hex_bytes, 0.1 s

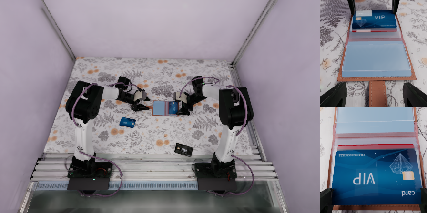R 140 826 466, -62 79 0, 3 2 100, 84. L -39 812 474, 89 45 -5, -5 -1 -100, 58. Camera 850, 4 87 49, 100 -4 0

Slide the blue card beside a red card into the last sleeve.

81280080C8007D57FD24980080080080080080060F
